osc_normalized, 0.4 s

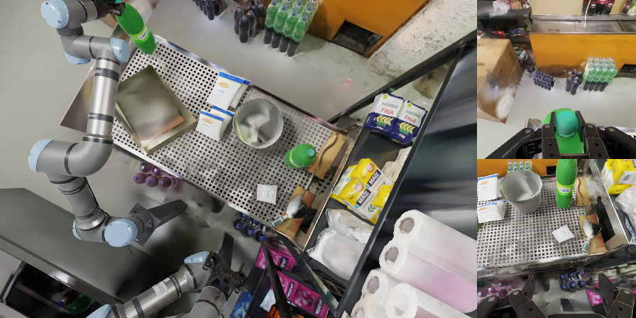R 260 -173 436, 50 0 -87, 1 -100 1, 87. L 786 774 382, 69 14 -71, 20 -98 0, 31. Camera 493 -39 1333, 6 5 -100, 58 -81 -1

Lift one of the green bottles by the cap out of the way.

[0.000, 0.000, 0.000, 0.000, 0.000, 0.000, -0.99, -0.003, 0.002, -0.150, 0.000, 0.000, 0.000, 1.00]
